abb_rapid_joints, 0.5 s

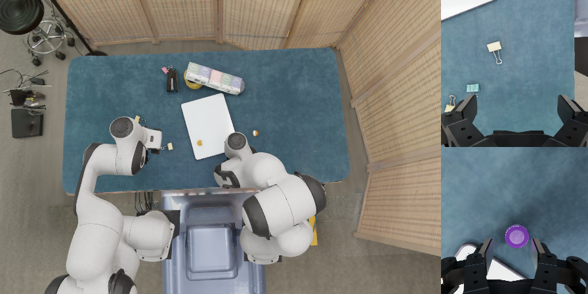R joints 10 5 12 -162 -6 167 108, 333 -106 36, 0 0 -100, -81 58 0, 42. L joints -3 -38 3 -162 2 124 45, 323 249 239, 0 0 -100, -100 3 0, 85. Camera 101 -50 1427, 19 0 -98, 3 -100 0
T_ROB_R: MoveAbsJ [10.1,5.5,11.9,-162.0,-5.9,167.3,108.3], vmax, fine, tool0;
T_ROB_R: g_MoveTo 41.7;
T_ROB_L: MoveAbsJ [-2.9,-38.3,2.9,-162.1,2.0,124.0,44.8], vmax, fine, tool0;
T_ROB_L: g_MoveTo 84.7;

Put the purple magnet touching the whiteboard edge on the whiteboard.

T_ROB_R: MoveAbsJ [10.1,5.6,11.6,-163.2,-6.2,168.5,108.6], vmax, fine, tool0;
T_ROB_R: g_MoveTo 41.6;
T_ROB_L: g_MoveTo 84.9;
